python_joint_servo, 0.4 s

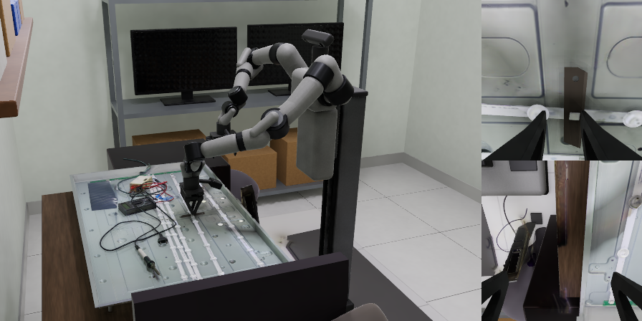R joints -53 73 -75 -141 -7 59 -57, 300 -190 162, -1 -1 -100, 100 -3 -1, 89. L joints -48 7 -43 -48 -75 -63 -54, 505 65 59, -1 -3 -100, 0 100 -3, 30. Camera 912 1701 859, -32 -88 -34, -94 34 0
right.servo_j([-0.929, 1.281, -1.307, -2.457, -0.115, 1.023, -0.993])
right.gripper.move(0.089)
left.servo_j([-0.836, 0.126, -0.750, -0.830, -1.302, -1.103, -0.948])
left.gripper.move(0.030)

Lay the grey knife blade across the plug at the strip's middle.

left.servo_j([-0.967, 0.301, -0.940, -1.055, -0.892, -1.017, -1.151])
left.gripper.move(0.031)
